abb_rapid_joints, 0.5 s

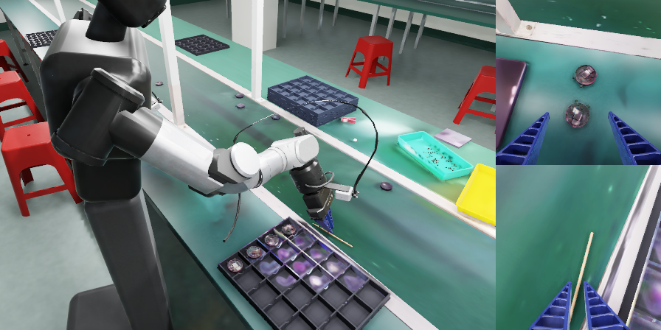R joints -59 -16 42 -49 -14 74 -5, 535 -205 22, 40 -37 -84, -68 -73 -1, 17. L joints 28 78 -65 -143 -49 81 -36, 95 365 74, 58 34 -74, 50 -86 0, 75. Camera 82 -803 788, 24 76 -60, 95 -30 0
T_ROB_R: MoveAbsJ [-59.0,-16.5,41.9,-49.1,-14.4,74.1,-5.4], vmax, fine, tool0;
T_ROB_R: g_MoveTo 17.1;
T_ROB_L: MoveAbsJ [27.7,78.1,-65.5,-143.4,-49.3,80.9,-35.7], vmax, fine, tool0;
T_ROB_L: g_MoveTo 74.6;

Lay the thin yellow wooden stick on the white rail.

T_ROB_R: MoveAbsJ [-59.5,-14.7,42.4,-44.2,-13.8,70.8,-5.3], vmax, fine, tool0;
T_ROB_R: g_MoveTo 18.0;
T_ROB_L: g_MoveTo 74.8;
